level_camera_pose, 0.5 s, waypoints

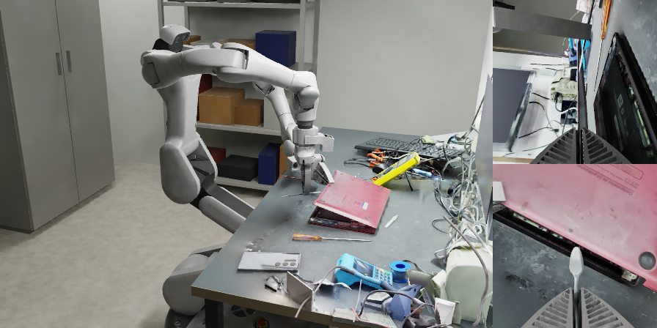R 211 724 1705, 5 100 1, 9 0 -100, 5. L 311 729 1800, 32 9 -94, -13 99 5, 3. Base. Camera 810, 0 34 94, 100 0 0
R553681676505600501509500400005 L578682700532509406487599505003 B500500500

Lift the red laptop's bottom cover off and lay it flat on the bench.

R549682662505600500509500400000 L577681700533504406493600502000 B500499499
